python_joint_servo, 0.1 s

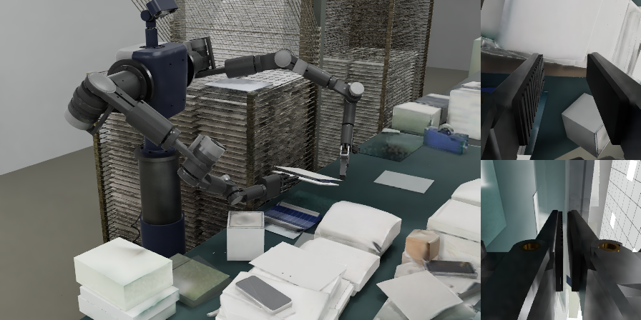R joints -39 101 -22 -59 -79 31 54, 484 227 158, 42 91 -6, 2 6 100, 3. L joints -11 80 80 -36 145 71 16, 678 196 217, 7 -70 -71, 5 -71 71, 32. Camera 943 -1677 951, -32 88 -34, 94 34 0
right.servo_j([-0.685, 1.757, -0.387, -1.026, -1.380, 0.543, 0.949])
right.gripper.move(0.003)
left.servo_j([-0.200, 1.400, 1.397, -0.626, 2.524, 1.245, 0.279])
left.gripper.move(0.032)

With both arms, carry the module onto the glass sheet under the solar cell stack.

right.servo_j([-0.708, 1.780, -0.356, -0.989, -1.376, 0.508, 0.923])
right.gripper.move(0.000)
left.gripper.move(0.033)
